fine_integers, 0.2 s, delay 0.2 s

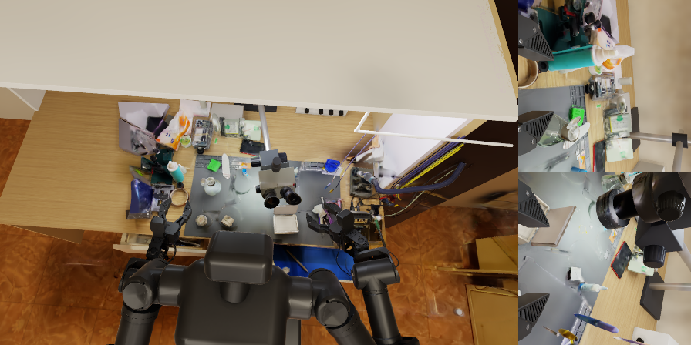R 316 -265 164, 61 51 -60, 59 -80 -8, 81. L 312 280 153, 89 -3 -45, -6 -100 -6, 63. Camera 4 -47 1326, 36 1 -93, 7 -100 1
31608,-26457,16409,-24272,-7505,-11644,8066,31187,28014,15296,-26527,1378,-16401,6293

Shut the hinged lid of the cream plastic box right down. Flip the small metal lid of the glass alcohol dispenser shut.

34606,-22586,15648,-22708,-9508,-10595,6544,32744,23865,13461,-25718,186,-17090,3941
